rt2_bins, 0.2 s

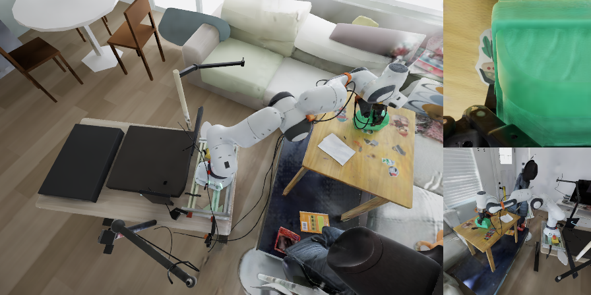R 760 339 583, 26 0 -97, -5 100 -2, 77. Camera 68 -441 1499, -7 47 -88, 99 15 0

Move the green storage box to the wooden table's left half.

0 128 128 127 128 127 128 149
